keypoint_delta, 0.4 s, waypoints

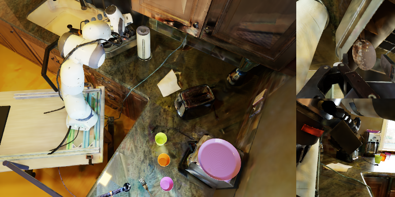R -133 1093 1114, 21 91 36, -85 -1 52, 58. Camera 1281, 2 89 45, 100 -2 0

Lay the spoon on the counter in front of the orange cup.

R499504505500502498500502498
